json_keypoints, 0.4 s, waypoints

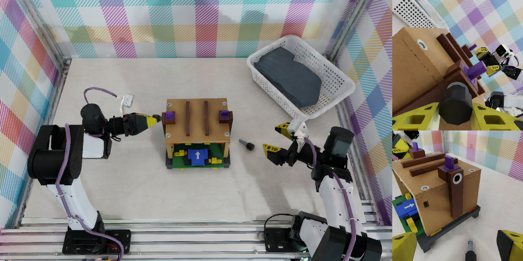R 261 -227 190, 59 78 -21, 80 -60 1, 68. L 340 136 169, 17 -99 0, -59 -10 80, 25. Camera -159 -6 967, 50 1 -87, -1 -100 -1
{"right": {"points": [190.1, -320.6, 215.3, 225.5, -200.6, 189.4, 296.0, -253.6, 189.9]}, "left": {"points": [320.4, 254.0, 169.1, 326.9, 133.4, 186.9, 353.7, 138.0, 150.5]}}

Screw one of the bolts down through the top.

{"right": {"points": [190.1, -320.5, 215.3, 225.1, -200.1, 189.3, 296.3, -253.8, 189.8]}, "left": {"points": [321.3, 250.2, 173.4, 322.0, 128.4, 173.4, 363.0, 135.7, 172.9]}}
